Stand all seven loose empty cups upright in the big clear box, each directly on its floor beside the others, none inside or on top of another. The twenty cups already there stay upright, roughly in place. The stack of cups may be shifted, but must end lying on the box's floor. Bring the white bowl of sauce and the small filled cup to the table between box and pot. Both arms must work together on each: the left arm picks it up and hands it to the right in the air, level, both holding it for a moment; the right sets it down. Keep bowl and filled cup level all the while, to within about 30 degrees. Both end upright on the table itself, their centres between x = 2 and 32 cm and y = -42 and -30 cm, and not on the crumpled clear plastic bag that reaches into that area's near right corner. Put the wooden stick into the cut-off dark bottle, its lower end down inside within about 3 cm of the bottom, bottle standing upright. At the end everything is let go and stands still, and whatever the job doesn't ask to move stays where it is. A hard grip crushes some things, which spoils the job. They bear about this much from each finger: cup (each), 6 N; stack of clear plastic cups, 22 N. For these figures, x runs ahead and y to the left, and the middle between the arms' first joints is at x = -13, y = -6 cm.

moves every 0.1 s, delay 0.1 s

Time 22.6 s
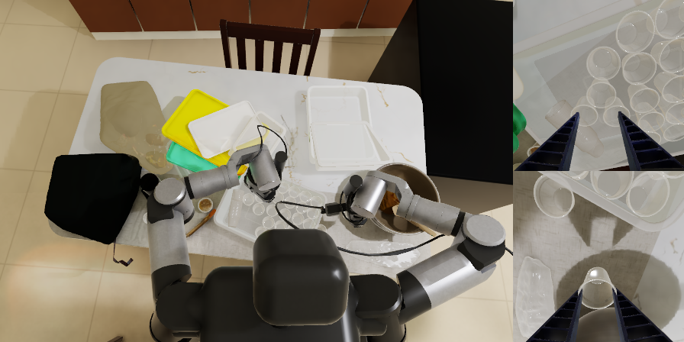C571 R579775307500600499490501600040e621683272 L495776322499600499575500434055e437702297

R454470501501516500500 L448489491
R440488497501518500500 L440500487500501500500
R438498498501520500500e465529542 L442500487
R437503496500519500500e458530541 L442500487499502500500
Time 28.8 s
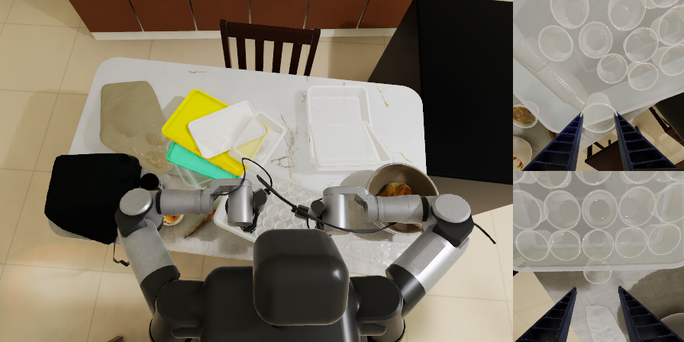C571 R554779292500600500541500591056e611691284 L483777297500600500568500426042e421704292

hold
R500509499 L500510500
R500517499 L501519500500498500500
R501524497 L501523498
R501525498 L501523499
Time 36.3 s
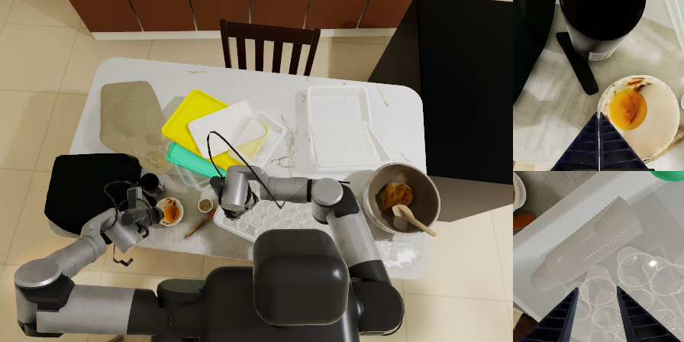C571 R484785309500600499580500560051e545700300 L403783308504592539597488520003e386667242

R523448505497505499492 L511440502
R541460509494510499484 L535457505501504500497
R554475509491513499484 L557479506501507500497
R562484510490516498486 L572495504500509499497
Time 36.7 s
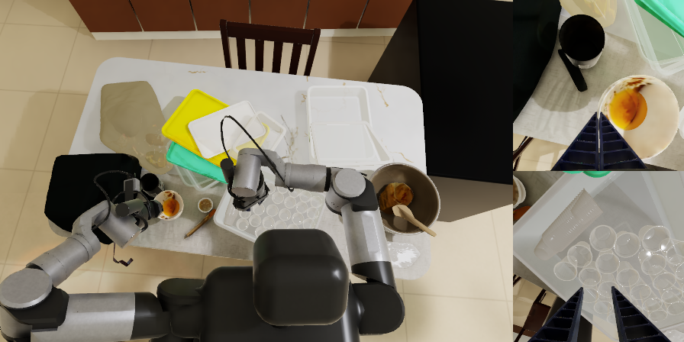C571 R501769312501600490587504549031e557693303 L415766310504592539598488517003e388660241

R560485508490515499493 L571500505500508499497
R558486508490514500500 L572502505500508498497
R556487508490514501500 L571501506501507499497
R548489507492512501500e535487493 L571501505501507499497
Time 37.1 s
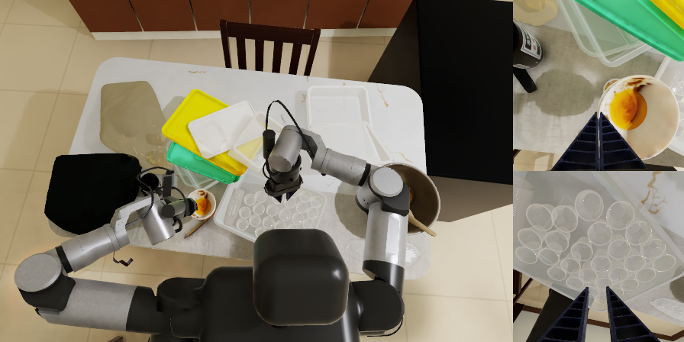C571 R524763316498597475595509529024e576691302 L443768312507592538599489508003e388679254

R541490506493511501500e527486493 L572501504501508499497e526568549
R531492506496508500500 L570502503500508499497e538563549
R525494505497506500500 L570501504500507498497
R512497501497503500500 L568501505500507499497
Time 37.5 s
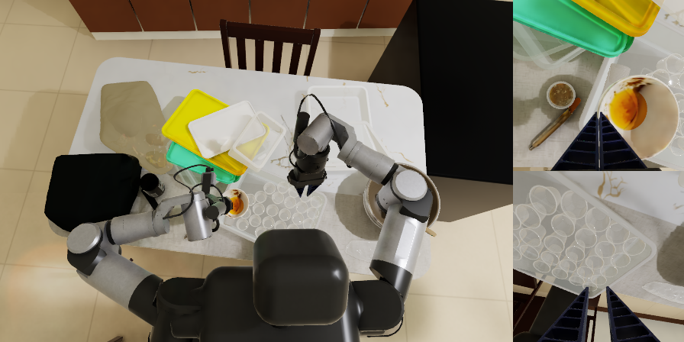C571 R538760318494595468598512517024e585687300 L471769315512592537599488498003e401703274

R505498501 L568502502500507500497
Re500489501 L564501502500506500497
Re500486501 L562501501500506500497
R503498502 L553500502500505500497
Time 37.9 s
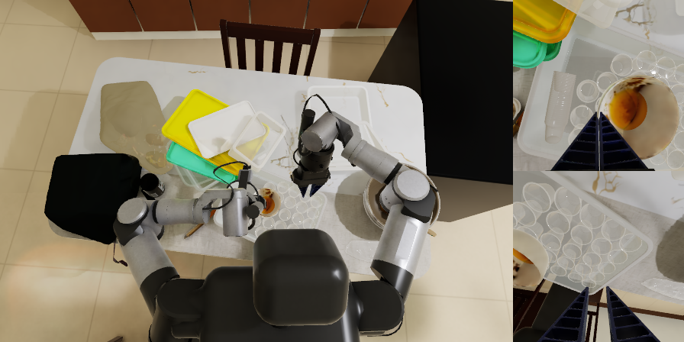C571 R539760318494594467598512516024e586686300 L499769316515592536599488490003e423712289

R501499501 L545500500500504500497
L532500501
L525500500500503500497e522488511
Re500491500 L513501500e510488508
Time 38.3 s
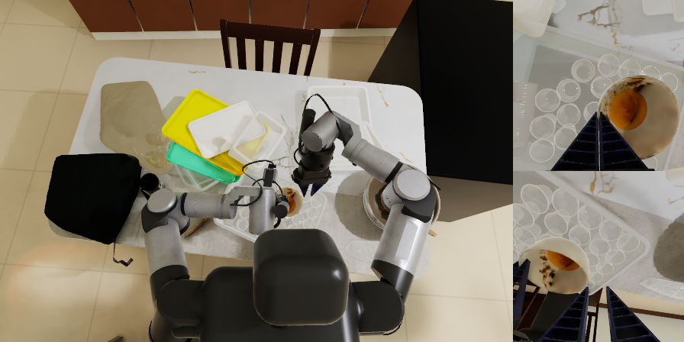C571 R539760318494594467598512516024e586684300 L513769316517592535598487485003e437712294

Re500492500 L504500500
hold
L502500499
L502500499
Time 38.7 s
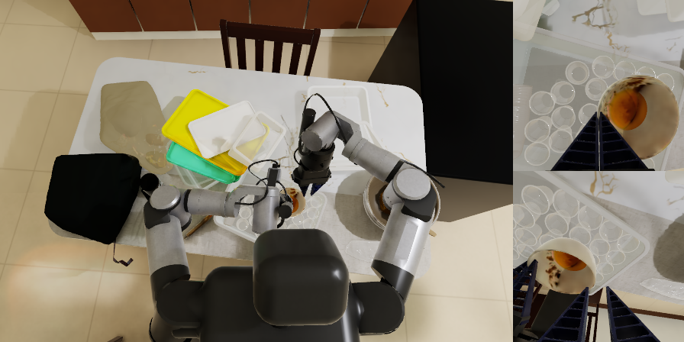C571 R539760318494594467598512516024e586683300 L514769317517592536598488485003e438710296

L502500499
hold
hold
hold
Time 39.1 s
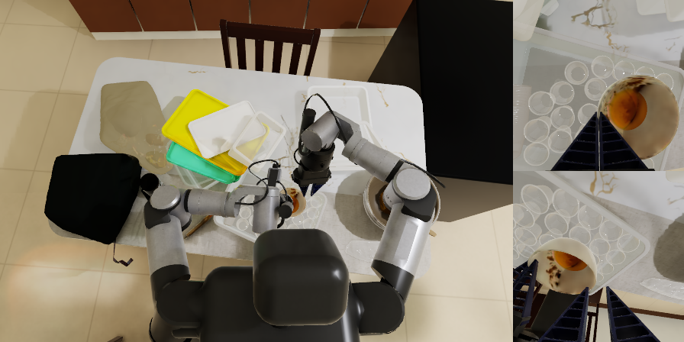C571 R539760318494594467598512516024e586683300 L514769317517592535598488484003e438710296

hold
R497510495
R495521491
R497524489
R497522490
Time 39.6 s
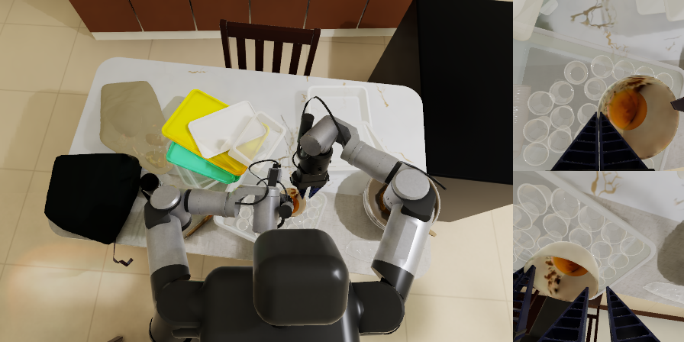C571 R538766316493594468598512515024e586685300 L514769316517592535598488484003e439710296

R498513494500500500492
R500505496500500500492
R500501499500500500486
R501501500500500500488
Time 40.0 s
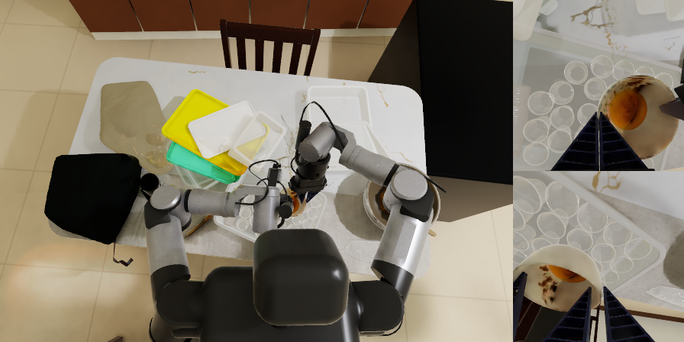C571 R537769314493594468598512516012e587687300 L515769316517592535598488484003e439710296

R500501499500500500491
R499500499499500500495
R499500499500500500495
R499500500500500500495
